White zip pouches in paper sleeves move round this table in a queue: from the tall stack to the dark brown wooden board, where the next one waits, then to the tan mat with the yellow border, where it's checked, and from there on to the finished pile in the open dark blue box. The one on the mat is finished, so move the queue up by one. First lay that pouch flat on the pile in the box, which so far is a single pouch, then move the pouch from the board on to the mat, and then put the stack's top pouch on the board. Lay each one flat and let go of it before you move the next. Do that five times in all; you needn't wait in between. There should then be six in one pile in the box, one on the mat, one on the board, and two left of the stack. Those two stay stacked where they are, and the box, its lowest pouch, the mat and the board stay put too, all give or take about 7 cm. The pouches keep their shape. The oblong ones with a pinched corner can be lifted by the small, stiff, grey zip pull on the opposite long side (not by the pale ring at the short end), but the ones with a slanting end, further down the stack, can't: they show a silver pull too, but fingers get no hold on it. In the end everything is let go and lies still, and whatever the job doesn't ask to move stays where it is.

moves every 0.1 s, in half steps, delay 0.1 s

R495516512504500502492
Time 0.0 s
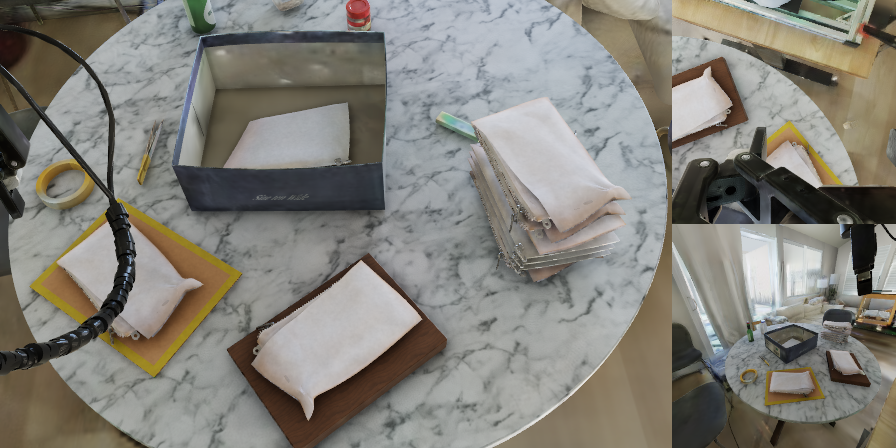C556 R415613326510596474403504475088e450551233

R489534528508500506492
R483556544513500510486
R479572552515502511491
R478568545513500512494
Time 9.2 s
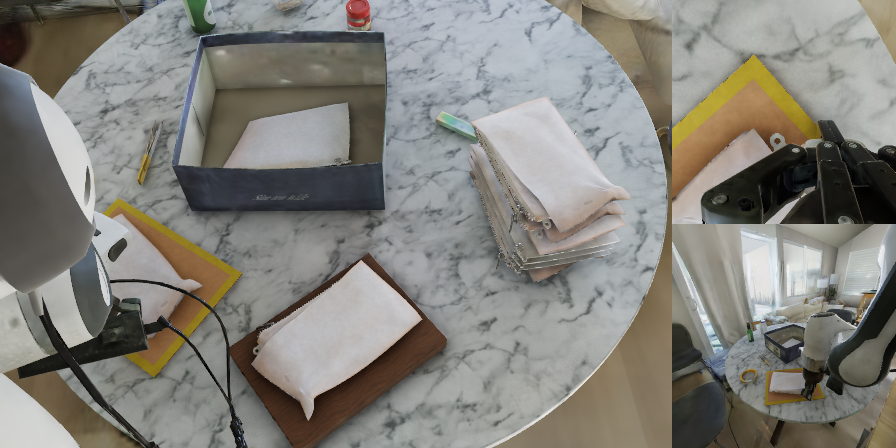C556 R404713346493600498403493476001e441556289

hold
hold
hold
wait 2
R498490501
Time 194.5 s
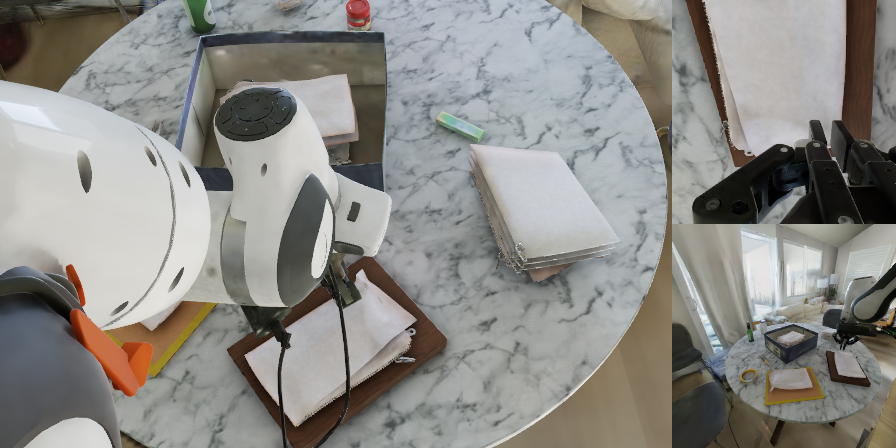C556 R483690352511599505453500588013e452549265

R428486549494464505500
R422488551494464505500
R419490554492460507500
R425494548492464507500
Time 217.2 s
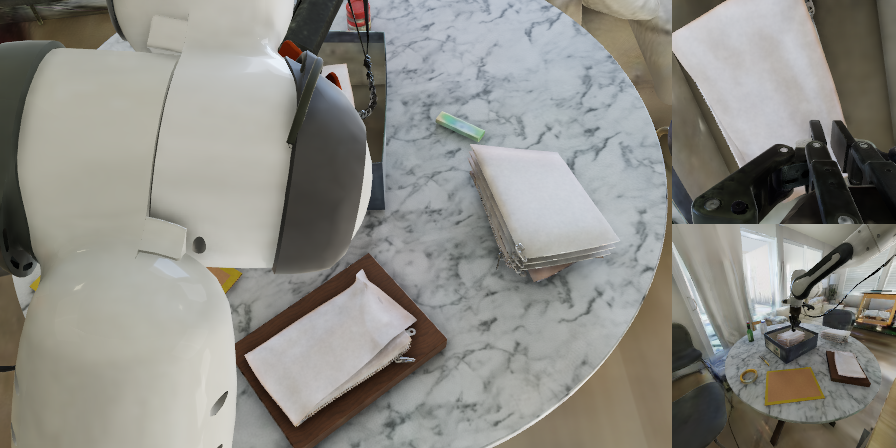C556 R462679424498600507466506406014e471571308

R525490407500486503500
R530490400498484501500
R523488417498488501500
R525488415498488501500
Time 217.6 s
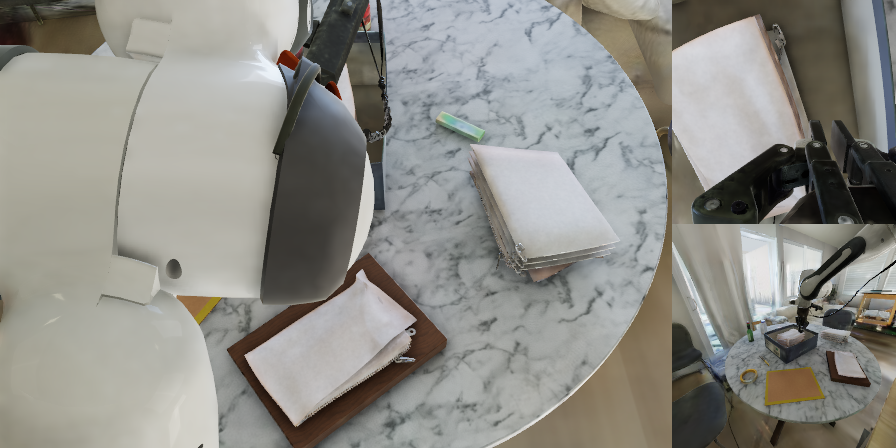C556 R468680413498600506470505405014e471565301

R523488414500486503500
R528490404501484502500
R523488422501488502500
R525488418500488500500
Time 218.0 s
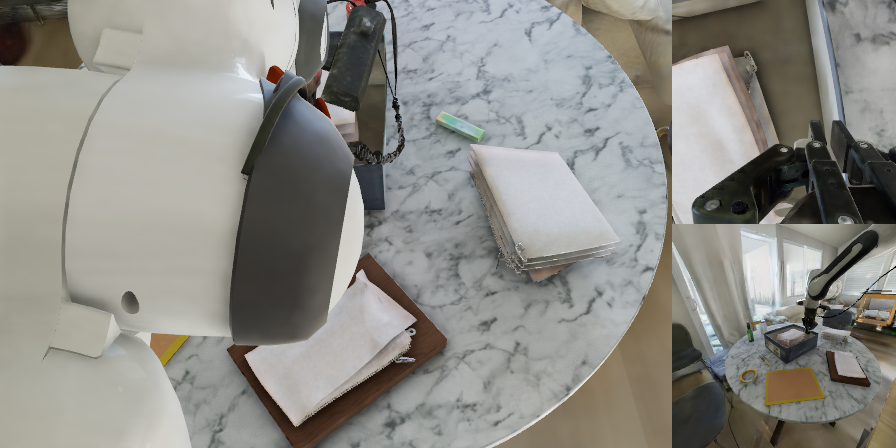C556 R474680403498600505474504403014e470560294

R525488415500486500500
R528490407500486500500
R521488426501488502500
R524488424503488500500
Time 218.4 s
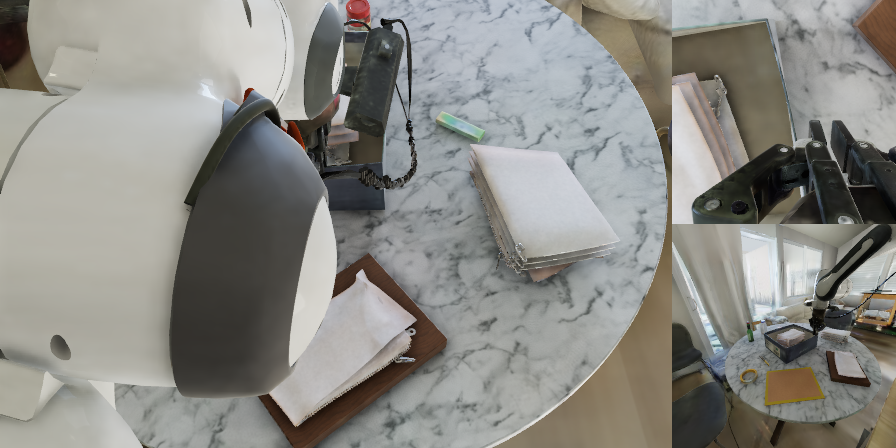C556 R479681392498600503479503402014e467556287

R524488421503486500500
R531490410502484499500
R524490427502488499500
R528488426502488499500
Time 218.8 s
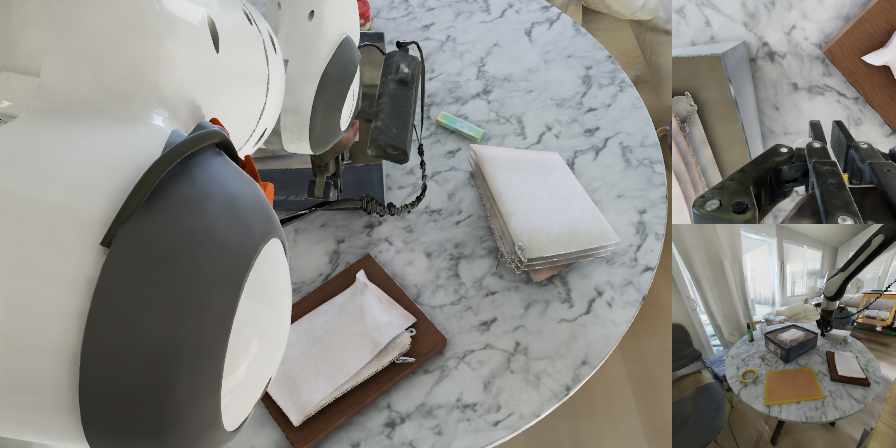C556 R484682381498600502483502401014e463553281

R528488423502486499500
R535490415502486499500
R528490431502488499500
R528490428502488499500
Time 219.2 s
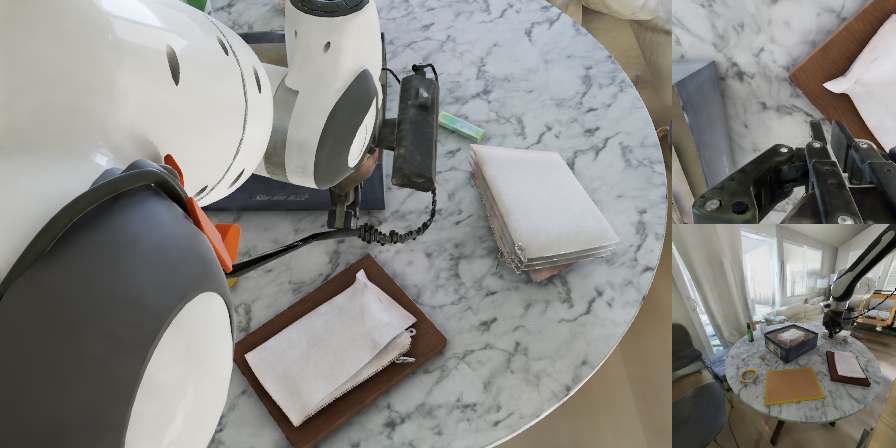C556 R489682370499600501488501401014e459551276

R528490426502486499500
R535492417502484499500
R528492434503488500500
R529494433503488500500
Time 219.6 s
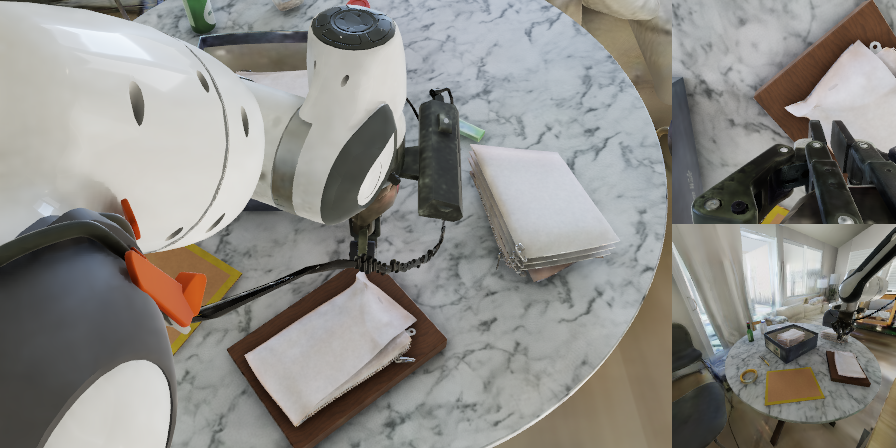C556 R495683360499600500492500400014e455550271

R529498430503486500500
R531502426502486499500
R525500437502488499500
R519508449504490499500
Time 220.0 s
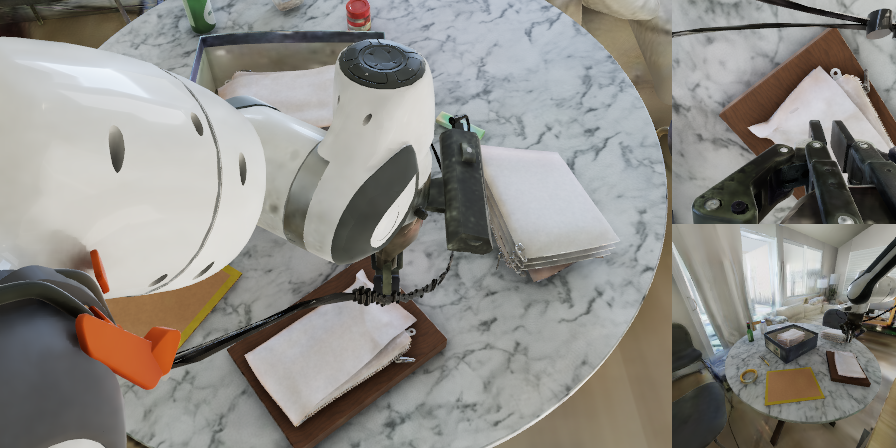C556 R500684349499600499496499400014e453549267

R514512461504490499500
R511516467503490500500
R509514474503492500500
R509512479503492500500
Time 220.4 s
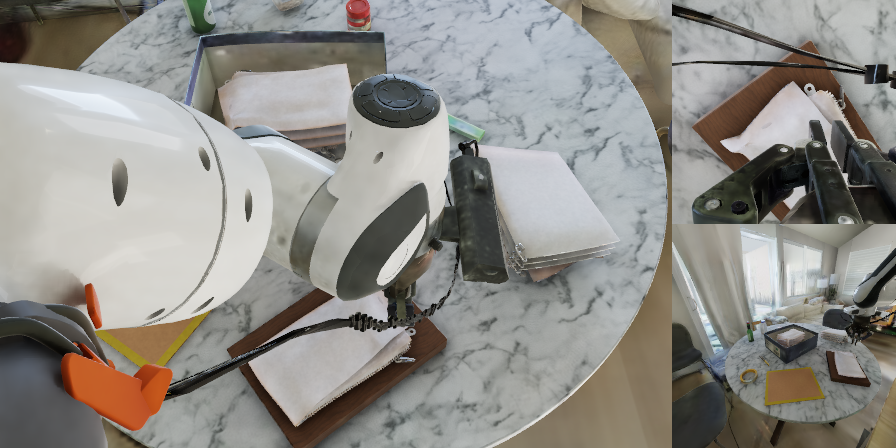C556 R503687343500600499499499400014e452549266

R508510485503492500500
R507508486503492500500
R508508488501494502500
R508508488501494502500
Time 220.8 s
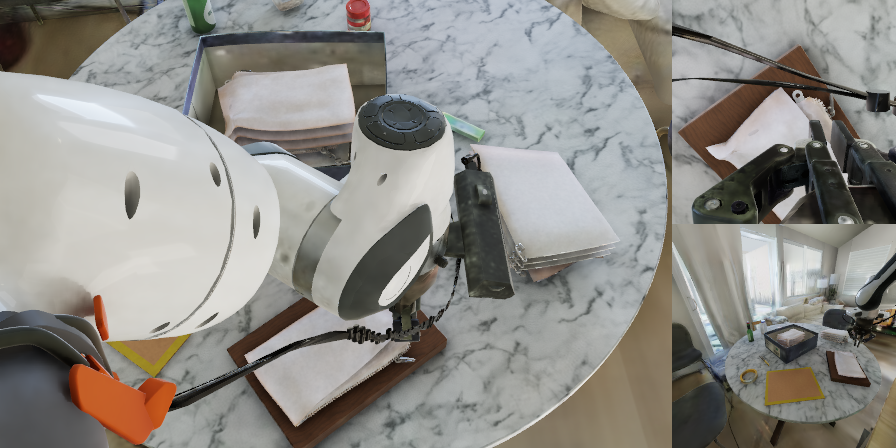C556 R504689340500600499500499400014e452549266

R509508489501494502500
R508506493501494502500
R504504499501494502500
R504500502503494500500
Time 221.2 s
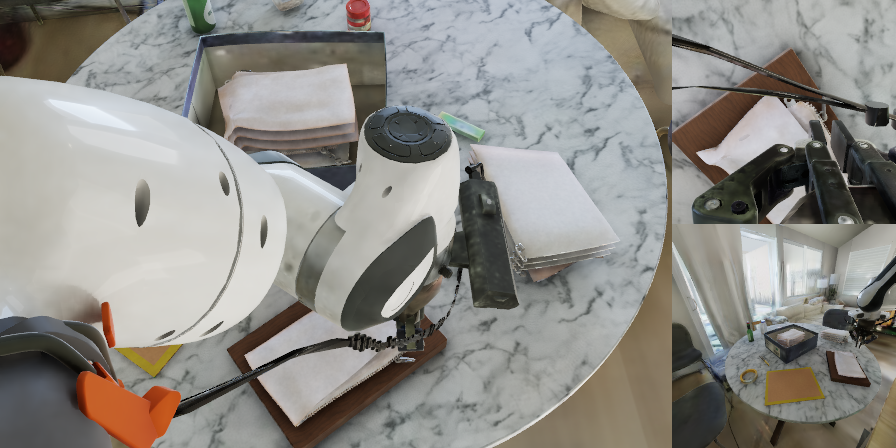C556 R505691338500600499500499400014e453549266

R504500505503494500500
R503498503503494500500
R503498503501494502500
hold
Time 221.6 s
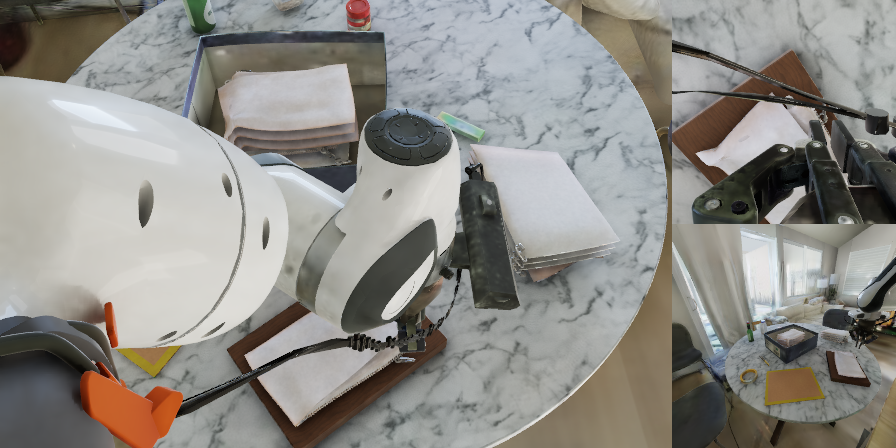C556 R505691338501600499502499400014e453549266

hold
R498498504
R497498505
R497498505
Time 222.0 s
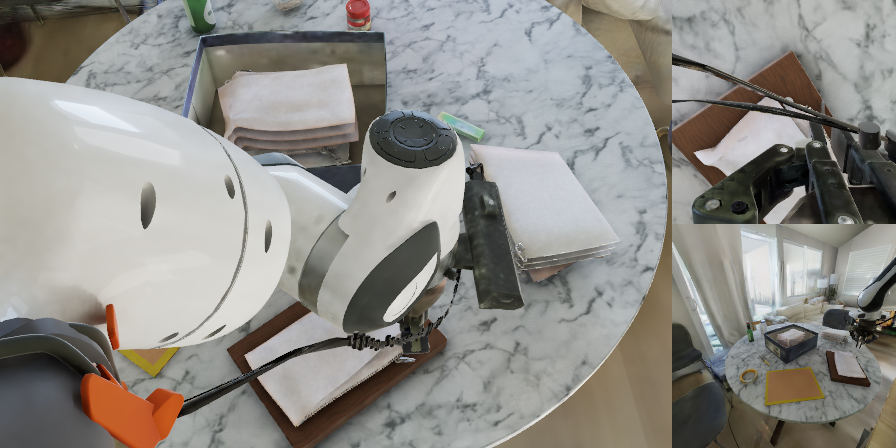C556 R506691338500600500503500400014e453549266

R498498504
hold
hold
hold
